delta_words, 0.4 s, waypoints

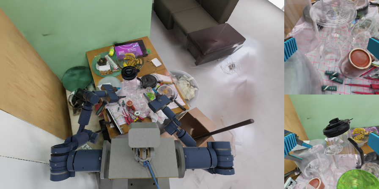R 72 996 584, -62 1 78, 76 26 60, 92. L -155 1091 636, 69 59 42, 53 -1 -85, 91. Camera 1288, 1 87 49, 100 -2 0

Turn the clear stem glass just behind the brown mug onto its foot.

R left 120 up 72 away 45 tipaway 8 ccw 10 tipright 7 close 1 L right 0
